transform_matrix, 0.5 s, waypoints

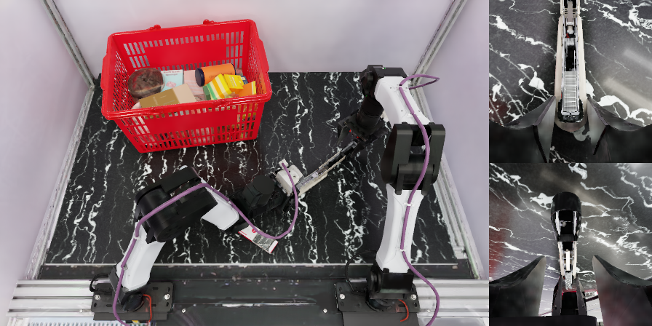R 410 -279 76, -6 5 -100, -81 -59 1, 55. L 292 -116 18, 55 -76 -35, -81 -59 0, 37. Camera -170 13 957, 51 1 -86, 0 -100 -1
right matrix: 0.590 -0.805 -0.055 0.410 -0.804 -0.593 0.053 -0.279 -0.076 0.013 -0.997 0.076; gripper: 0.055
left matrix: 0.201 -0.811 0.550 0.292 -0.284 -0.585 -0.760 -0.116 0.938 -0.003 -0.347 0.018; gripper: 0.037

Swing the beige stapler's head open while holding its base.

right matrix: 0.670 -0.721 0.176 0.400 -0.709 -0.692 -0.135 -0.259 0.219 -0.035 -0.975 0.166
left matrix: 0.210 -0.810 0.547 0.292 -0.294 -0.586 -0.755 -0.115 0.933 -0.002 -0.361 0.018; gripper: 0.000
